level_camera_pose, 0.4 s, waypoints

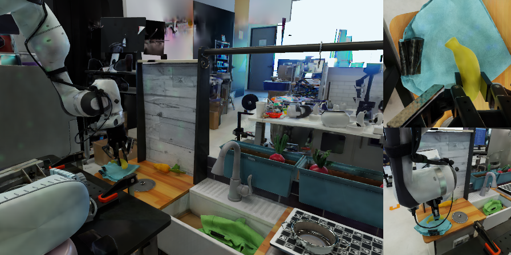R -292 407 937, 11 99 0, 75 -9 66, 24. Camera 459, 0 26 96, 100 0 0
R427602484511599500575491566024

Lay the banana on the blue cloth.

R428606486513599502576488564000
